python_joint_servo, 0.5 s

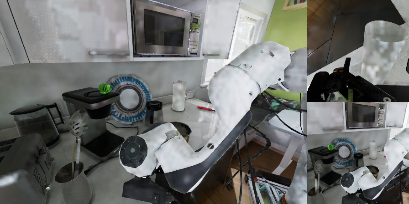R joints -17 17 40 -120 -50 116 128, 549 93 24, 13 -52 -84, 97 25 -1, 88. Camera 370 443 515, 40 -84 -36, -90 -43 0
arm.servo_j([-0.290, 0.294, 0.705, -2.095, -0.879, 2.031, 2.226])
arm.gripper.move(0.088)

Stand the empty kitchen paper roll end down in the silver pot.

arm.servo_j([-0.292, 0.287, 0.697, -2.110, -0.886, 2.045, 2.234])
arm.gripper.move(0.024)
